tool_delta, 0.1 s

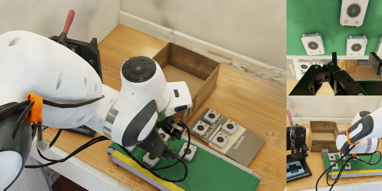R 59 797 589, 20 95 25, -83 2 56, 58. Camera 899, 0 74 67, 100 0 0

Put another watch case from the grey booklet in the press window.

R460452517499502505510
